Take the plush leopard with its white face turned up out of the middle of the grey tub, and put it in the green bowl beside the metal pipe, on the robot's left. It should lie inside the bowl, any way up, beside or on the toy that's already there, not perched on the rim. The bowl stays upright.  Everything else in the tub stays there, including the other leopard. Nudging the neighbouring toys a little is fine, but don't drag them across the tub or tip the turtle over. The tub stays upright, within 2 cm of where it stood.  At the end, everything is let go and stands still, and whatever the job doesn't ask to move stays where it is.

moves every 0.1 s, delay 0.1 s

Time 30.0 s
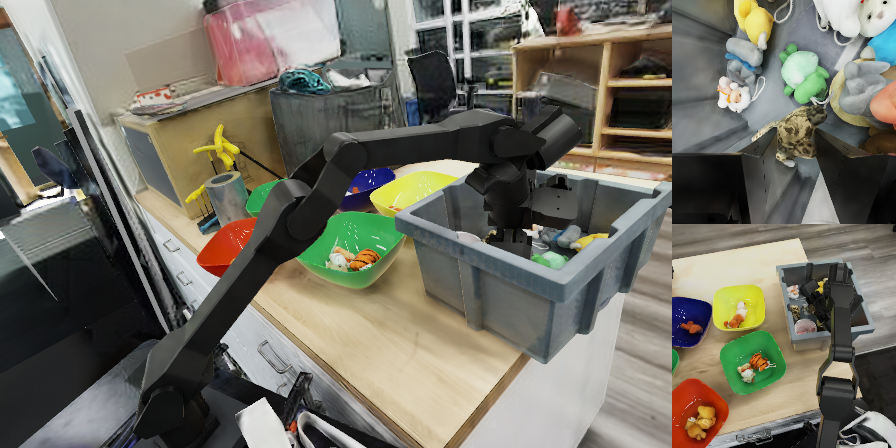C528 R557598384528589537464545418029

R503481497490493487500
R502479497491493488500
R501479496491494488500
R499478496488493488500
R498476496486492487500
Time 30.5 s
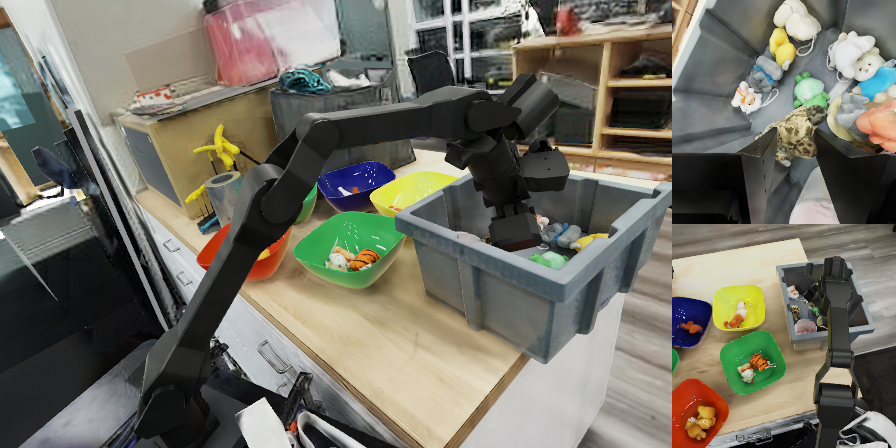C528 R558587383543586526484535408029

R496474496486492486500
R496474495486492486500
R496471499490491491500
R495468503494491496500
R493465509498490496500
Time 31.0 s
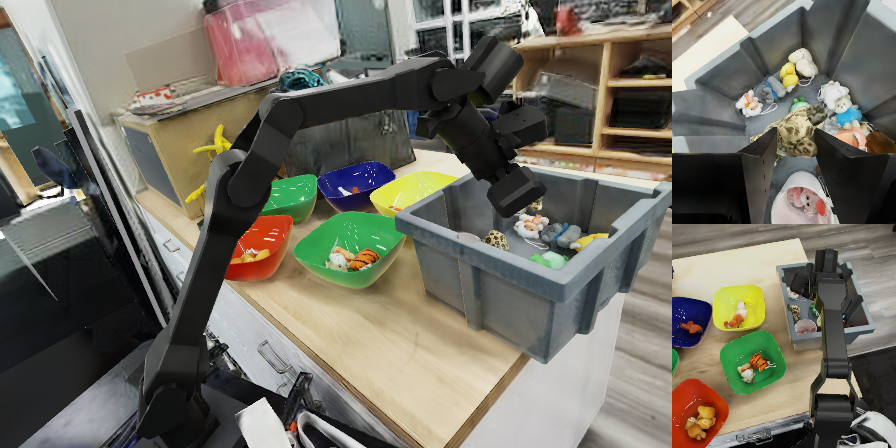C528 R556570383555582518507518402029

R491466512500490493500
R489467519501489492500
R487466523502489491500
R492479515501494495500
R497494505
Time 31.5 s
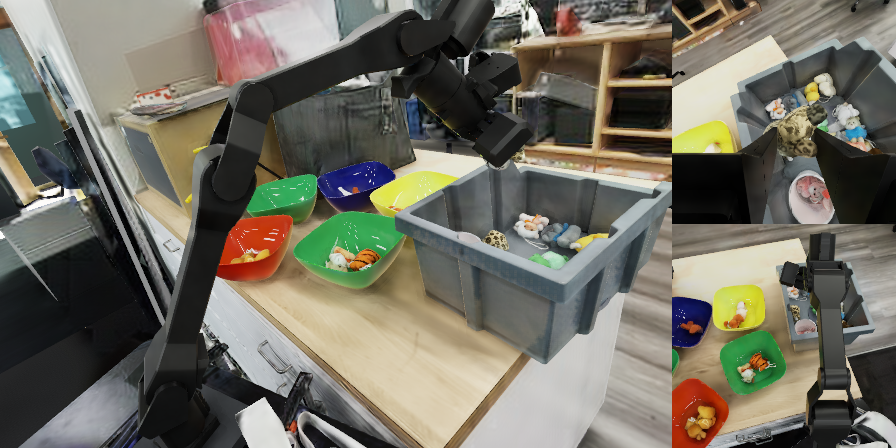C528 R552556391561574529524518405029

hold
R500502499
hold
hold
hold
